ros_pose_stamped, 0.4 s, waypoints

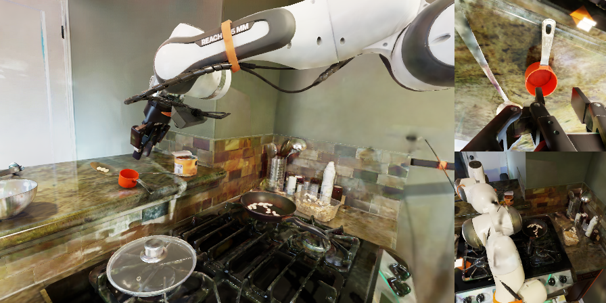R 779 159 280, 42 12 -90, -37 93 -5, 37. Camera 215 494 425, 61 -77 -19, -77 -63 8
pose: {position: {x: 0.7786, y: 0.1587, z: 0.2804}, orientation: {x: -0.189, y: 0.956, z: 0.018, w: 0.222}}
gripper: {position: 0.0367}

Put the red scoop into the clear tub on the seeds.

pose: {position: {x: 0.7527, y: 0.1388, z: 0.2689}, orientation: {x: -0.167, y: 0.961, z: 0.039, w: 0.218}}
gripper: {position: 0.0363}
